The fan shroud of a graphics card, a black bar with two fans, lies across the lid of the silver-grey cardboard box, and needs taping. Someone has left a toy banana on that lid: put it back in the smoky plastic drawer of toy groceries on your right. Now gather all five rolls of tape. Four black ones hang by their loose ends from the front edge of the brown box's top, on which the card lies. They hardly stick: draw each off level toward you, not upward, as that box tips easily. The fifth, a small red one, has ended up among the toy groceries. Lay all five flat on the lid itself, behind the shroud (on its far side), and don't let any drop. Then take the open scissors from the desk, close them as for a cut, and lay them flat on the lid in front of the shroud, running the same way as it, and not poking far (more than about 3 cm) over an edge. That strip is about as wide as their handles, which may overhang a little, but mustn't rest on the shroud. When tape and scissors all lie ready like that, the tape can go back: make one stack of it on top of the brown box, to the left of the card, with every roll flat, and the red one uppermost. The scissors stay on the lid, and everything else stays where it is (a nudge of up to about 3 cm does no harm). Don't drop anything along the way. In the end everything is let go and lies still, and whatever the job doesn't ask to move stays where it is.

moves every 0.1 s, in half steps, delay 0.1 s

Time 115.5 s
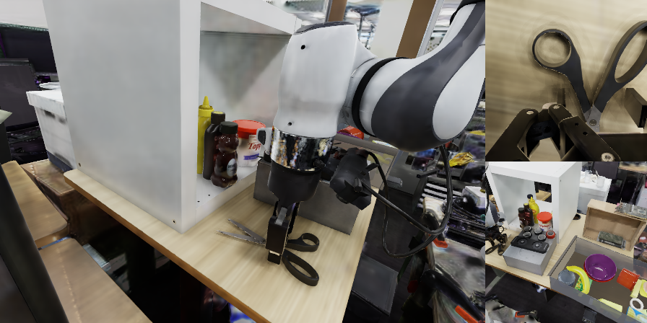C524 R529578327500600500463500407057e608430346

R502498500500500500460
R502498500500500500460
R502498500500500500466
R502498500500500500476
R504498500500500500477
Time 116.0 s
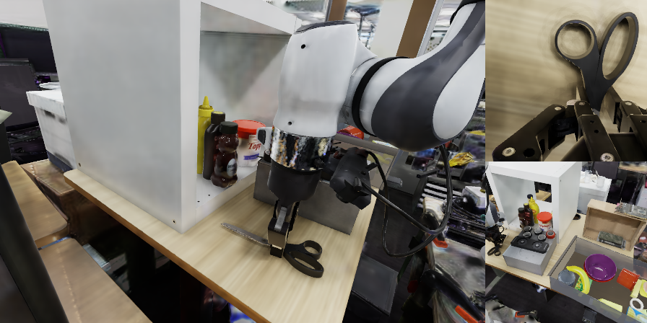C524 R529578327499600500463500407023e609430345

R504498500500500500477
hold
hold
hold
hold
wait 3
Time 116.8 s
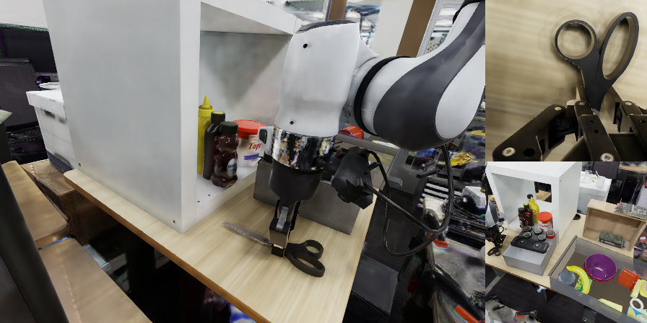C524 R530578327500600501463501407023e609429345

hold
R498470498
R498438498
R500396500
R506362504
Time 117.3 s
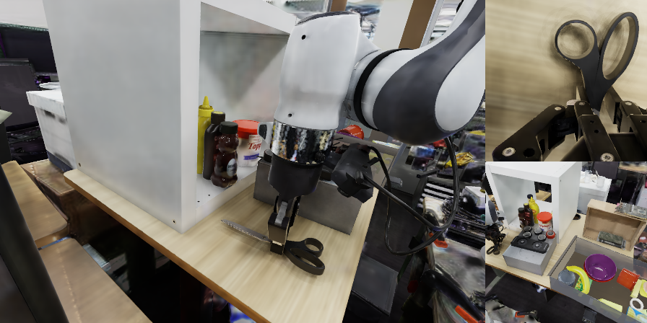C524 R528574326499600499462498408023e612428343

R511342511506498496490
R515334513508498496490
R534352528506518496490
R552370543506538498490
R571416562504560498490
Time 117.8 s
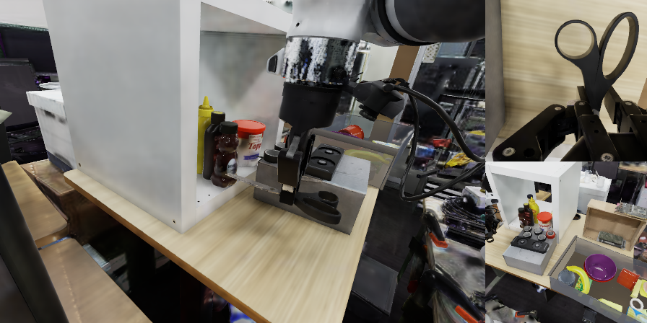C524 R529548327499600499457498410023e630419327

R586456577504574496490
R596484582504584496490
R596498582502590496490
R594500575502592496490
R592498573502594496490
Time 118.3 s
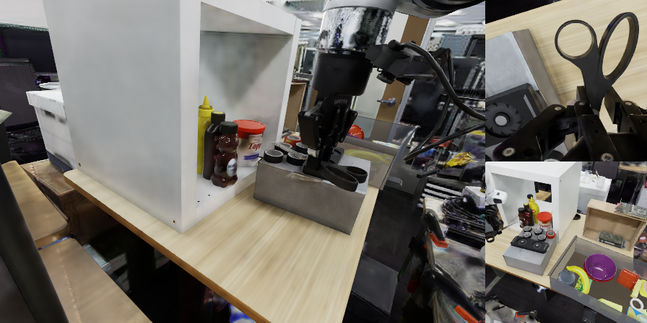C524 R543541339498600500420498440023e645419313

R590494571502594496490
R588494569500594496490
R590492571500594496490
R590494571500594496490
R592498571500594496490
